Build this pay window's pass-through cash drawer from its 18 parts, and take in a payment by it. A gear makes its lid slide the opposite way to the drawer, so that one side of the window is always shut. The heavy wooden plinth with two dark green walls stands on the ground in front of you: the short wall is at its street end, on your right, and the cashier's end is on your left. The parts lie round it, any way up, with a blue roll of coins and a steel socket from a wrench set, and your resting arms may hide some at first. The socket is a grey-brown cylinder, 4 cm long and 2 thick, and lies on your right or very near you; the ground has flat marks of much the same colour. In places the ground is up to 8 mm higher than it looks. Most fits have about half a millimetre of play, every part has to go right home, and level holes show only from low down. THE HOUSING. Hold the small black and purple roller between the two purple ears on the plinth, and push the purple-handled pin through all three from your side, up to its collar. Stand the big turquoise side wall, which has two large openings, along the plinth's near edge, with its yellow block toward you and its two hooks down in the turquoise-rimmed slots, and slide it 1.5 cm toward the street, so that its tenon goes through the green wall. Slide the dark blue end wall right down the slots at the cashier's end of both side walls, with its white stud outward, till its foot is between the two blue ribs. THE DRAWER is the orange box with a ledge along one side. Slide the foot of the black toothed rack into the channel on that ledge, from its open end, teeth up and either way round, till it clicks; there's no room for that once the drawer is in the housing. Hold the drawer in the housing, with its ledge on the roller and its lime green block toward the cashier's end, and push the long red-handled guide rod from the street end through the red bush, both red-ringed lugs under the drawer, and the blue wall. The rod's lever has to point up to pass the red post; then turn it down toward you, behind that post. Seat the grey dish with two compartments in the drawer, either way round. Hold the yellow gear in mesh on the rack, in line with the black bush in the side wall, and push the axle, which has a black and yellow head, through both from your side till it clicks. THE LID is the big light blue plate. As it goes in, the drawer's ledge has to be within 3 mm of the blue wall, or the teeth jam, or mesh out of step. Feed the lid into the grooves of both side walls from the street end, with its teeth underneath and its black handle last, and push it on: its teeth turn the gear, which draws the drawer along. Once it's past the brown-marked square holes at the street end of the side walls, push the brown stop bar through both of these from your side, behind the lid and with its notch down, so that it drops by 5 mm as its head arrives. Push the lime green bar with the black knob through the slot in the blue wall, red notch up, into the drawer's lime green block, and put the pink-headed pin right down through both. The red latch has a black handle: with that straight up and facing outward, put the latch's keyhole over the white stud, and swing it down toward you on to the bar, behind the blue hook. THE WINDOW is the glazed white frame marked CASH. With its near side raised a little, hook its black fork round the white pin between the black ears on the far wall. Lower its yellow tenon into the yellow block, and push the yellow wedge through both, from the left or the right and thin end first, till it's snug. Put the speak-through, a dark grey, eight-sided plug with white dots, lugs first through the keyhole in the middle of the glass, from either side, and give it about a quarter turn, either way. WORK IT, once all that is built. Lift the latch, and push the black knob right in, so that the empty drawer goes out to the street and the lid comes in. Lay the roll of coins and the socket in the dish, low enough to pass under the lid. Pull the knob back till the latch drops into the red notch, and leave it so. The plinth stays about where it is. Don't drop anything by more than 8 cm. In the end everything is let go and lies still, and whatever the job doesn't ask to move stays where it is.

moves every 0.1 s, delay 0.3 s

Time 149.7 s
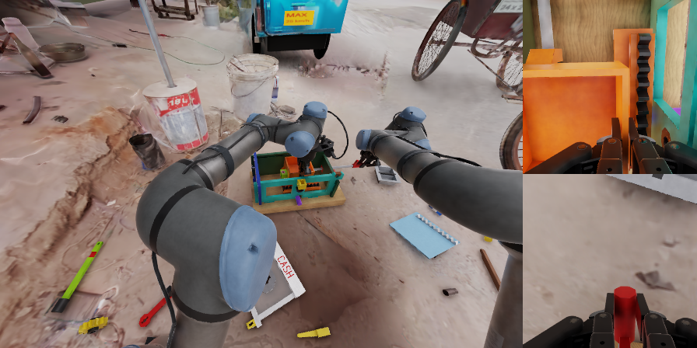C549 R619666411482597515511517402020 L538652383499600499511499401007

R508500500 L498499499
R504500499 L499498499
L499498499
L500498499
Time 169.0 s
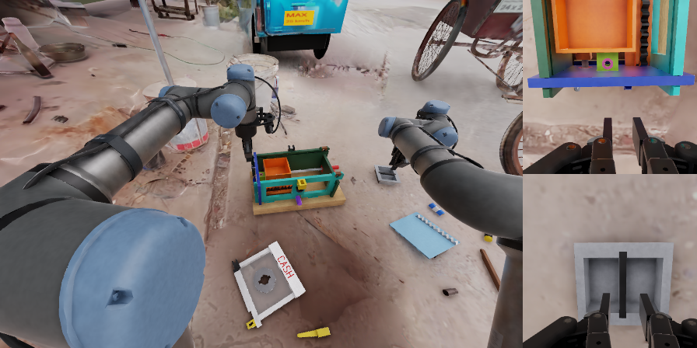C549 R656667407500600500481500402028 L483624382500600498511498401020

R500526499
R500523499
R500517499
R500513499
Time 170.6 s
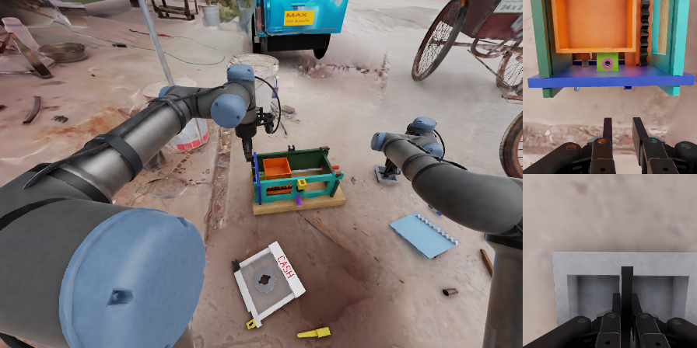C549 R656683407499600500481500402009 L483624382500600498511498401020

R500502499
R500485499 L487495502
R500468499 L474489504
R483450505500494500490 L456482505
R466444512500488500490 L449478505
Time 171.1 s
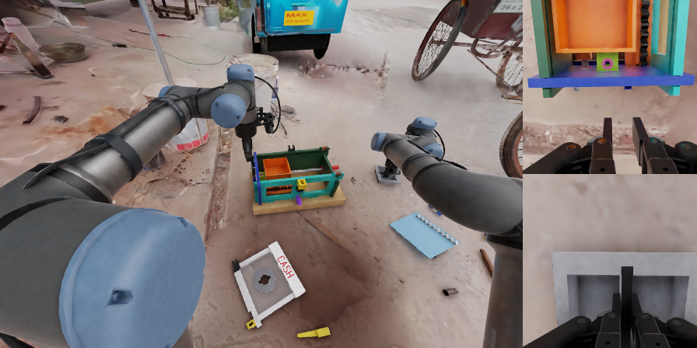C549 R656682407499600500481500402009 L482624383500600498511498401020

R447447515500481500490 L447477504
R442452515500479500490 L452479502
R438455512501478500490 L463484500
R438455511501478500490 L470487500
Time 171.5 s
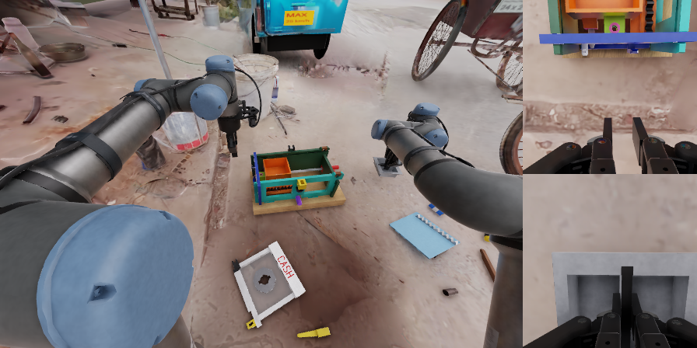C549 R648667409499600499491499400009 L467618384500600498512498401020

R437454507501478500490 L485493500
R436455505500477500490 L493496500
R436454501500477500490
R437455499500477500490
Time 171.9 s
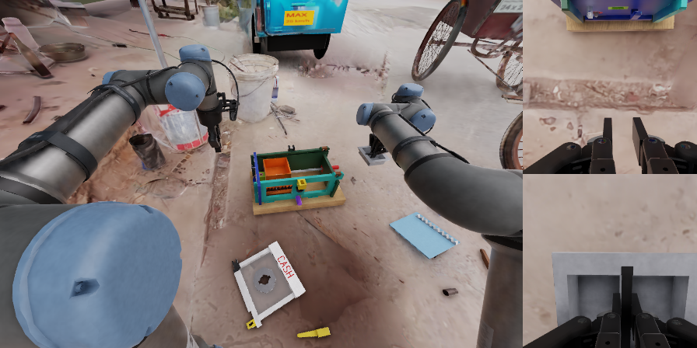C549 R625651413499600499519499402009 L454612384500600498512498401020

R437454495501478500490
R437455492501477500490
R437454488501477500490
R438455486500477500490
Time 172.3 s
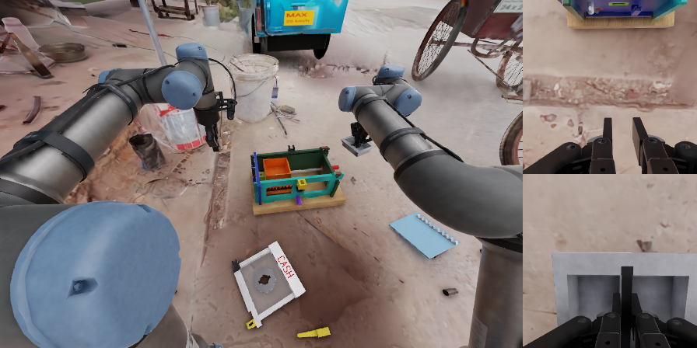C549 R602635414500600499546499411009 L453612384500600498512498401020

R439454483500477501490
R440455481501476501490
R441455477501476501490
R442455474501476500490
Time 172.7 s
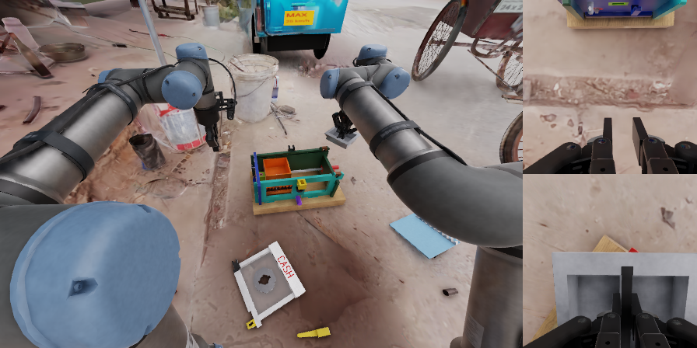C549 R579619409500600499570500429009 L453612384500600498512498401020

R439472475500474500490
R434488479501473500490
R437520488500475500490
R443539496501479500490
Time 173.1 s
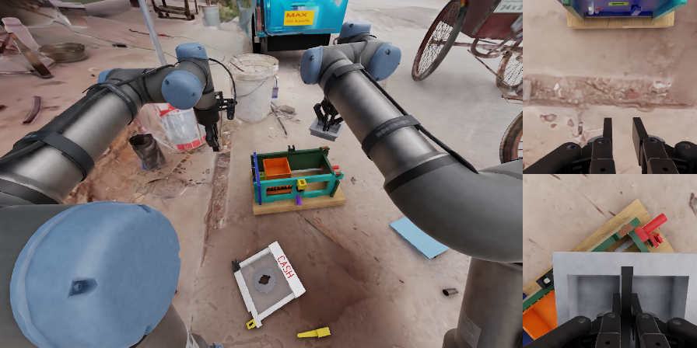C549 R557604401499600500589501454009 L453611384500600498511498401020

R450555498500481500490
R450558496500482500490
R453557492500482500490
R454554489500483500490
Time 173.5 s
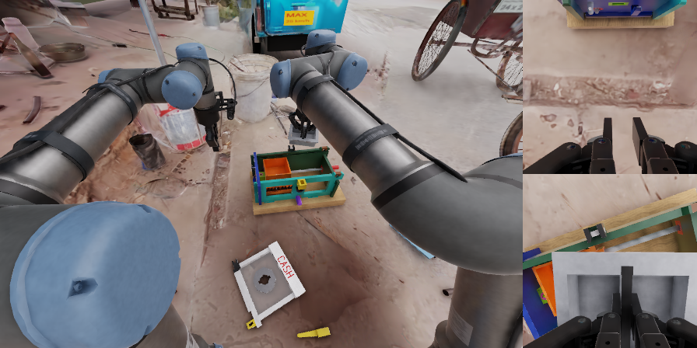C549 R532614397499600500599501485009 L453611384500600498511498401020

R465543489500486500490
R473534490500489500490
R487518495500494500490
R494508497
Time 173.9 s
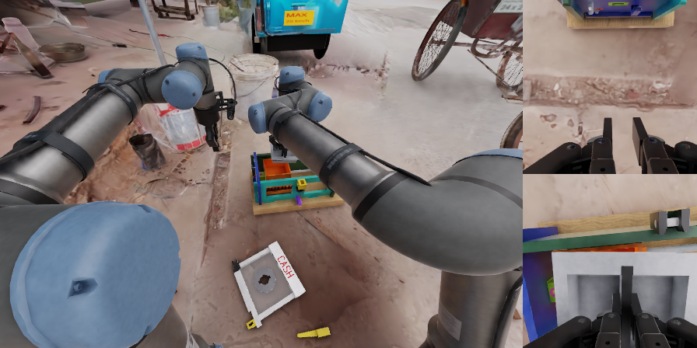C549 R515633393499600500600501507009 L453611384500600498511498401020

hold
hold
hold
R500504501
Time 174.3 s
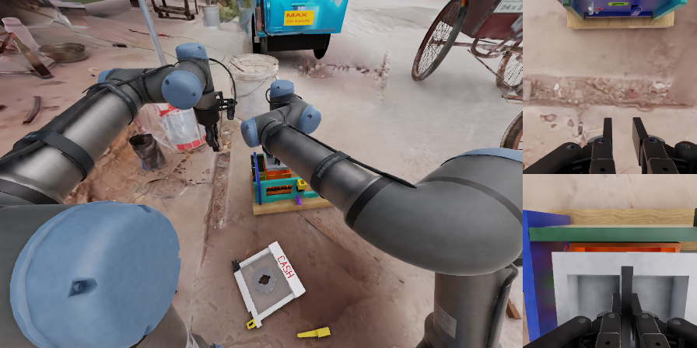C549 R512638392499600500599501512009 L453611384500600498511498401020

R500507501499500499490
R499509501
R500509500
R499510501
R500512500
R500512500
R500512500
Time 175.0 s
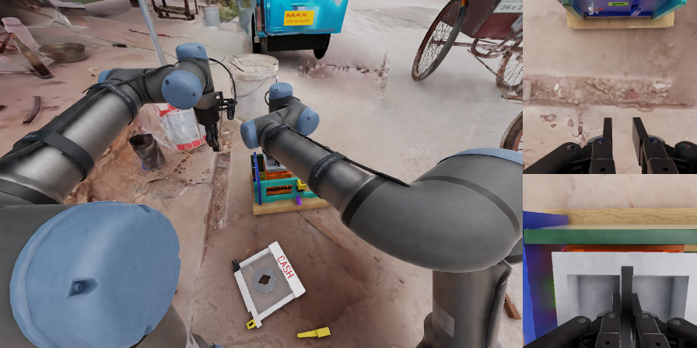C549 R512641392499600499599501512009 L453611384500600498511498401020

R500512500
R500508500
R500505500
R500504500
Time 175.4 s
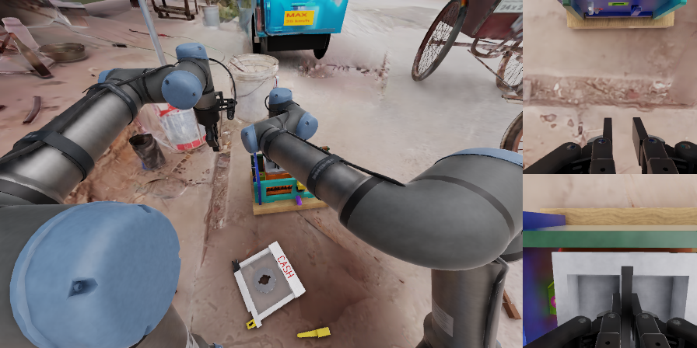C549 R512645392499600499599501512009 L453611384500600498511498401020

R500505500
R500505500
R500505500
R500505500
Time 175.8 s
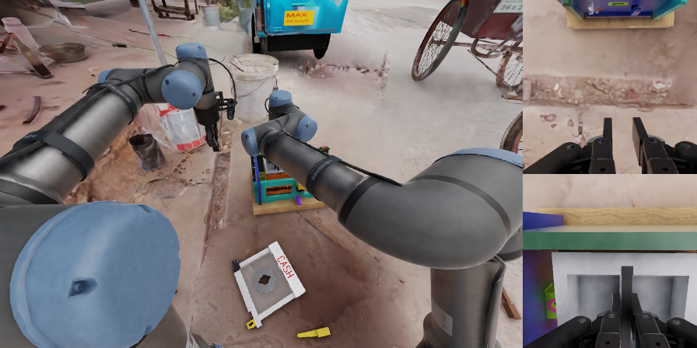C549 R512647392499600499599501512009 L453611384500600498511498401020

R501505500
R500505500
R500505500
R500506500
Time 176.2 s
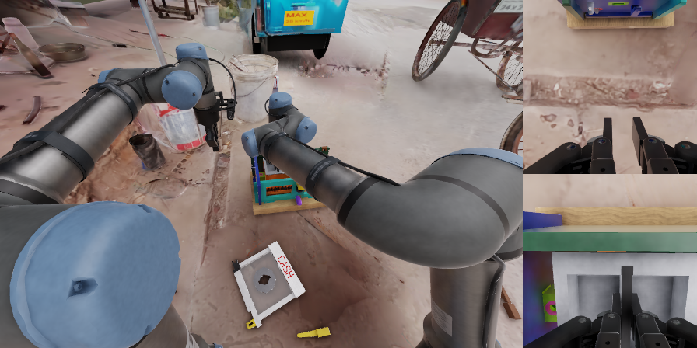C549 R512648392499600499599501512009 L453611384500600498511498401020

R500504500
R501503500
R500500500
hold
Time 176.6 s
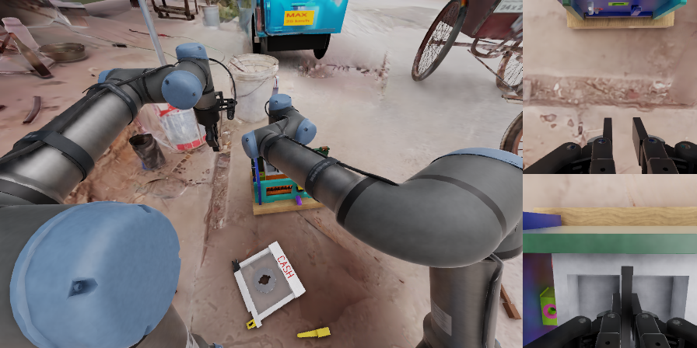C549 R512649392499600499599501512009 L453611384500600498511498401020

hold
hold
hold
R500500500500500500514
R500500500500500500512
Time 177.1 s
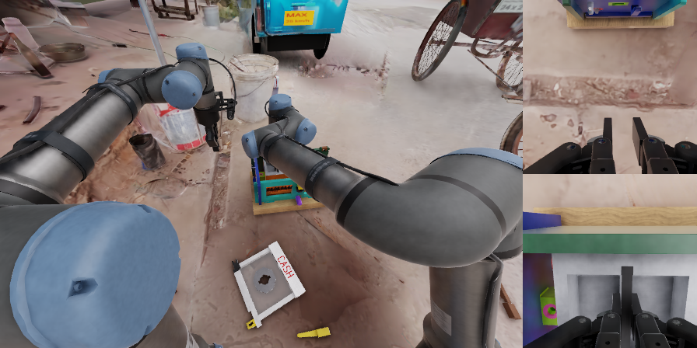C549 R512649392500600499599501512009 L453611384500600498511498401020

R500500500500500500512
R500500500500500500505
hold
hold
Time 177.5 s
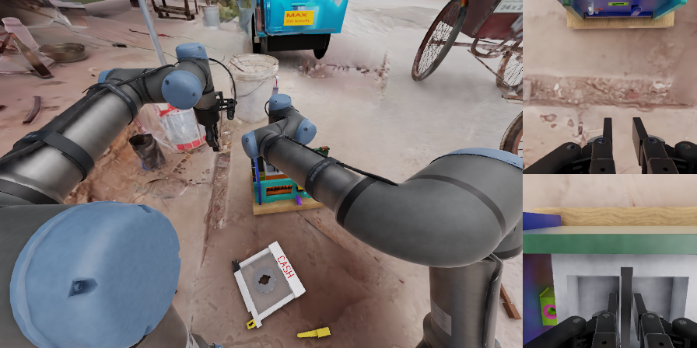C549 R512649392500600499599501512019 L453611384500600498511498401020

R500481500 L479501496501496500540
R500461500 L458503492501491500540
R520448498 L436504485501486500540
R539450495 L430505482500484500540
